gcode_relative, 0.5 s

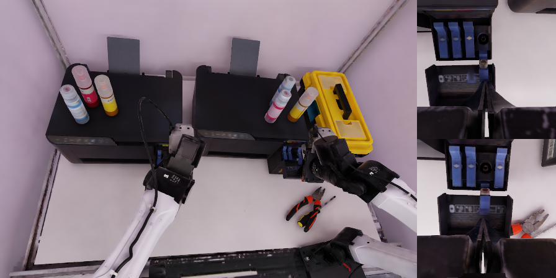R 248 -243 142, 59 -10 -80, -16 -99 0, 0. L 296 148 156, 61 -11 -78, -16 -99 2, 0. Camera 36 211 821, 46 -22 -86, -20 -97 15

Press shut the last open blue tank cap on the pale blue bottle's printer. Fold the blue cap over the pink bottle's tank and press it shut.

T1 G91 G1 X0.6 Y-1.4 Z0.3 A0.3 B-0.5 C-1.0 S0.0
T2 G91 G1 X0.0 Y0.0 Z-0.1 A0.0 B0.2 C0.0 S0.0
